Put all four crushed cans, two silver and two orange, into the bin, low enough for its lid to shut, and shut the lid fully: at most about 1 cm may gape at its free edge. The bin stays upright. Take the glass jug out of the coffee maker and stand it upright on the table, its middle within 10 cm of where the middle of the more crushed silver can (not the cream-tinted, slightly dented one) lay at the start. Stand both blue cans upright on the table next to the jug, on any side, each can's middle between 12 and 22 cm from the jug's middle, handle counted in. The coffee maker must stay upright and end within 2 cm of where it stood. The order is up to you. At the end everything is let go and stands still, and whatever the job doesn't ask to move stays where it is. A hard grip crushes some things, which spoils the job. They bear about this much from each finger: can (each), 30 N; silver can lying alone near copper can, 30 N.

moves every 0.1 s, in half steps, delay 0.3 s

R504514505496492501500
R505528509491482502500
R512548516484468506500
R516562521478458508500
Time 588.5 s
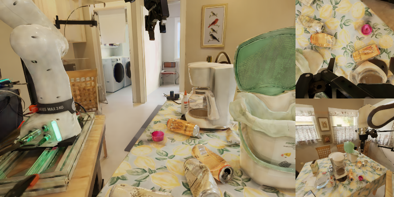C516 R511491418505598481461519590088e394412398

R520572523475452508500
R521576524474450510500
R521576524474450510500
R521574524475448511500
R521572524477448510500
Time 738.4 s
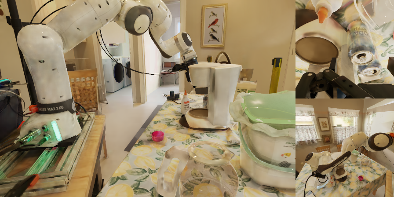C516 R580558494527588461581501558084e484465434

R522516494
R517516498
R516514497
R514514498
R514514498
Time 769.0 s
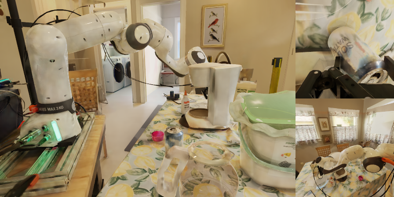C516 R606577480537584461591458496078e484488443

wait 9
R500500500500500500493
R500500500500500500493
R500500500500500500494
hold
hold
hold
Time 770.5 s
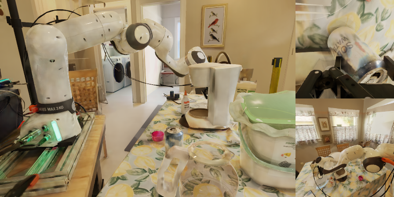C516 R606577480537584461591458496071e484488443

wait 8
R495492504
R492482509
R486464518
R481446527
R475424535
R468410536
R465412530
R464420523
R468448509498504504500
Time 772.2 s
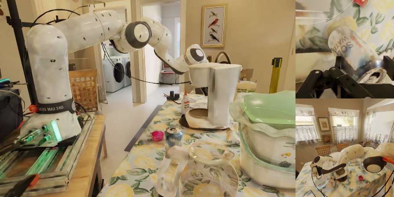C516 R605570485539584462590457497071e482485445

R473470500498502507500
R478486493498502507500
R479492492500502506500
R481492493500502506500
R482490495
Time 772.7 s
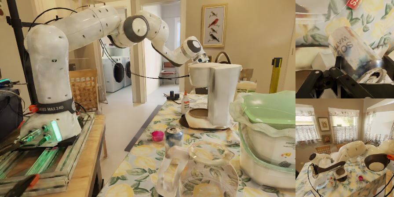C516 R603561489539584461590456497071e481480446

R483488496
R486490496
R490496495
R495500497
R499504498
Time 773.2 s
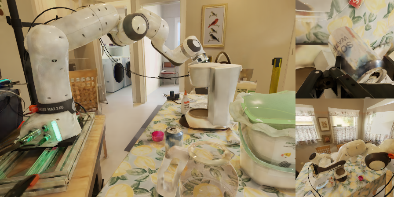C516 R601560489537584461591458496071e480478446

R500504500
R503502500
R504500502
R504500502
R504500502
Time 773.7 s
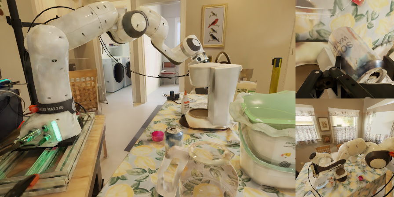C516 R600560488536585461591459496071e480476446

R504500502
R504500502
R504500502
R504500502
R504500502
R504500502
R504500502
R504500502
R504502502
R503502500
R503504500
R503504500
R485488513
R467470526500496503500
R435444541500494503500
R406420548500492506500
R380404539501494507500
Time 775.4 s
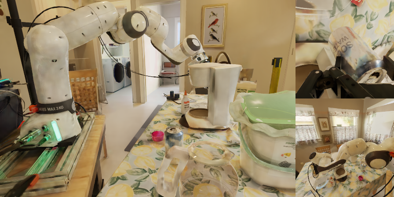C516 R600559490537585461591459497071e479474447

R361396523501496510500
R348398500499500508500
R378428482498502510500
R374432469497502508500e420366472
R368434453497504505500e412366463
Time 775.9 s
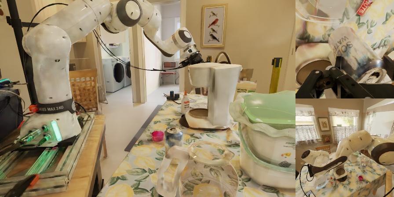C516 R586544501537586465592460499071e471460449

R356428442495508504500
R358430435498508504500
R367434427498506504500
R380442421498506504500
R408460432
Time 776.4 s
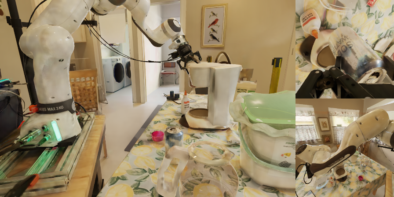C516 R567532499535586462592461497071e460441445

R417466426
R417468421496502498500e432430440
R414466414496502498500e427430431
R428472433
R430476429500500500500
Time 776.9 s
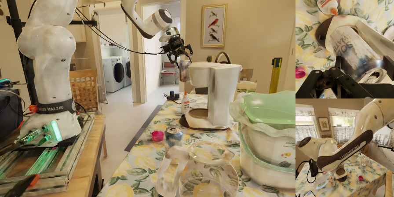C516 R554523490532587461593463494071e450428437

R435480416500502500500
R433482402
R438488392500502500500
R441492390
R445496389503502500500
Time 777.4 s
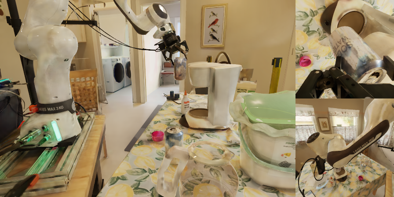C516 R545519479530586459593463491071e442420429

R458504388
R468510390506502500500
R475514389
R477512419
R481514424504500499500
